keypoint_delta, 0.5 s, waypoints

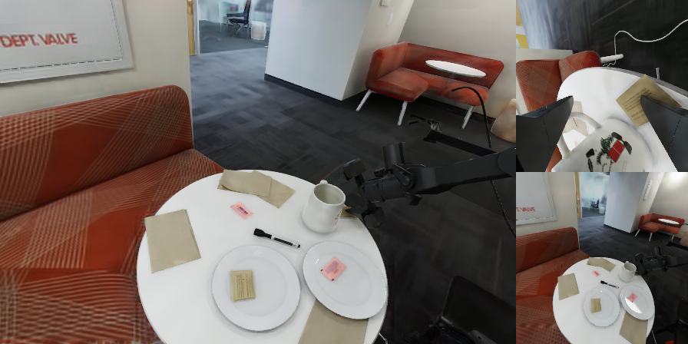R 311 476 554, -42 73 54, 46 69 -57, 83. Camera 522, 7 60 80, 99 -11 0

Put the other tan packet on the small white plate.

R510500486499500502502504494
